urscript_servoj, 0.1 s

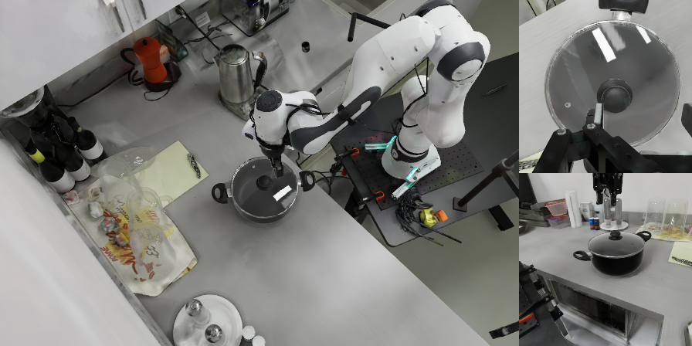R joints -2 0 -6 -128 2 126 -4, 503 -61 266, -6 6 -100, 10 99 5, 74. Camera 780 503 1447, -17 -42 -89, -93 37 0
servoj([-0.0349, 0.0040, -0.1077, -2.2419, 0.0361, 2.1926, -0.0658])
rq_move(39)

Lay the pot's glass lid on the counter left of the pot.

servoj([-0.0424, 0.0475, -0.1155, -2.2445, 0.0063, 2.2831, -0.0813])
